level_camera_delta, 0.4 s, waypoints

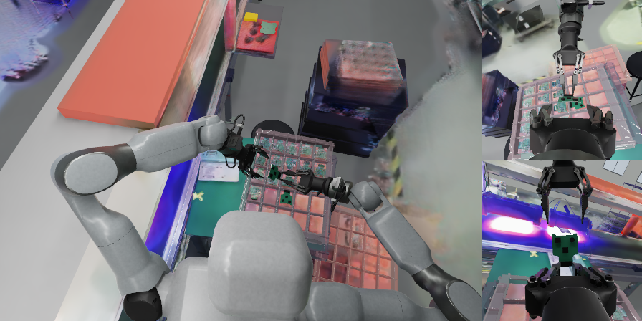R 171 972 480, -81 41 42, 32 -29 90, 25. L 100 908 483, 65 76 2, -31 29 -91, 73. Camera 1244, 1 87 49, 100 -2 0

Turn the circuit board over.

R499498501501499500475 L522522500501499500501
